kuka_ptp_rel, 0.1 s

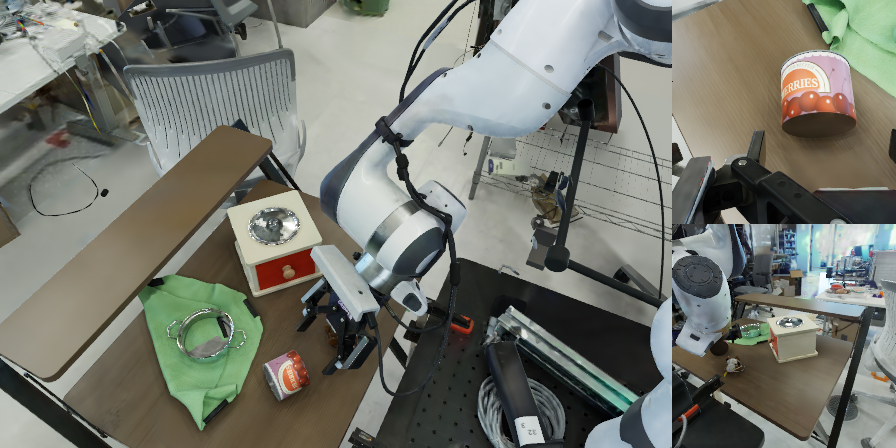R joints -56 44 49 -136 83 169 18, 487 56 63, 35 61 -71, 87 -50 0, 89. Camera 247 396 829, 33 -59 -74, -87 -49 0

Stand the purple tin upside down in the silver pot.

PTP_REL {A1 0.67, A2 1.33, A3 -0.04, A4 0.98, A5 0.87, A6 0.82, A7 -1.07}
GRIP(88.5)
